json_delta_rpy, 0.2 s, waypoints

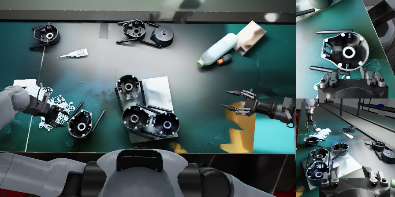R 335 -350 274, 39 82 -42, 92 -39 8, 60. L 273 385 91, -10 -35 -93, -97 26 1, 52. Camera 43 -13 1156, 31 0 -95, 1 -100 1

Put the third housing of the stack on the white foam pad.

{"right": {"position": {"x": -0.8, "y": -0.4, "z": 0.1}, "rotation": {"roll": 0.0, "pitch": 0.0, "yaw": -0.1}}, "left": {"position": {"x": -9.6, "y": -38.1, "z": -19.5}, "rotation": {"roll": 0.2, "pitch": 0.0, "yaw": 0.0}}}
